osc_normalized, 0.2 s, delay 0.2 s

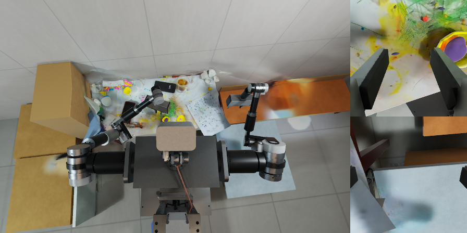R 388 -413 75, -1 -1 -100, 2 -100 1, 82. L 354 111 70, -12 2 -99, -35 -94 2, 33. Camera -40 8 1227, 30 -1 -95, -1 -100 0

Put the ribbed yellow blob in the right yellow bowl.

[0.000, 0.000, 0.000, 0.000, 0.000, 0.000, -1.00, 0.016, 0.011, 0.008, -0.005, 0.005, 0.009, 0.26]
